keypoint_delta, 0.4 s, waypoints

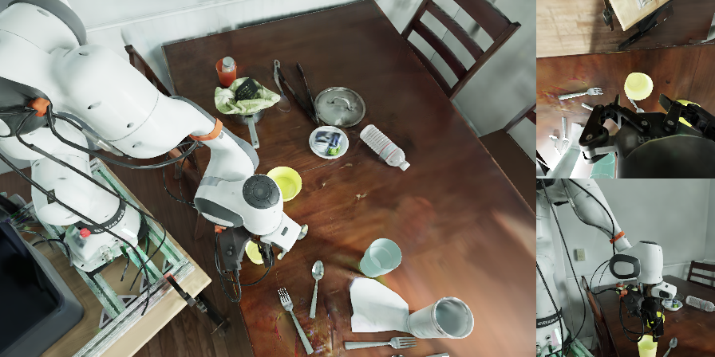R -1 937 284, 0 100 1, -27 -1 96, 88. Camera 1066, 1 89 46, 100 -2 0

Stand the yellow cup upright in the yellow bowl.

R491566506501499498500500498
